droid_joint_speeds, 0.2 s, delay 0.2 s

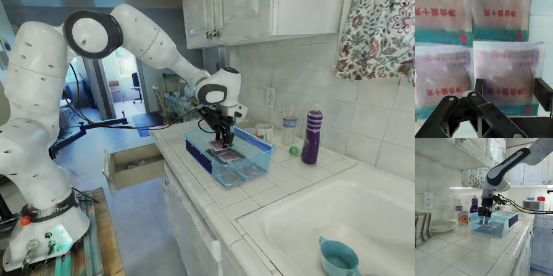R joints -15 27 12 -104 14 131 -7, 651 17 50, 2 28 -96, 10 96 28, 64. Camera 156 -695 438, 47 79 -38, 84 -53 -7

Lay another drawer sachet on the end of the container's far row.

[0.01, 0.05, 0.00, -0.01, 0.01, 0.07, -0.01, 0.38]
